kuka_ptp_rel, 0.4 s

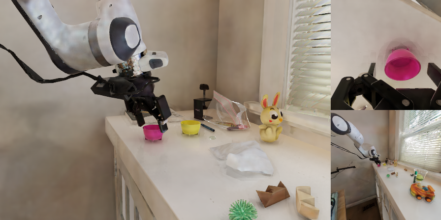R joints 12 23 10 -107 -19 149 31, 676 247 33, 34 3 -94, -9 100 0, 87. Camera 217 -352 238, 63 75 -20, 77 -64 0

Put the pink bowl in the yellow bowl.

PTP_REL {A1 0.06, A2 0.43, A3 -0.04, A4 0.52, A5 -0.04, A6 -0.09, A7 0.00}
GRIP(43.6)
